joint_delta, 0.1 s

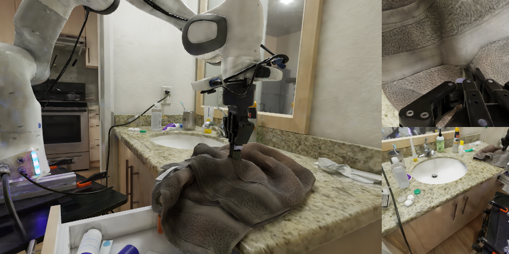R joints -46 29 -26 -103 17 128 -36, 607 235 73, 0 1 -100, -72 70 1, 9. Camera 813 -241 205, -57 81 -14, 81 58 4

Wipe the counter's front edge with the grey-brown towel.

R485521498534500483491491
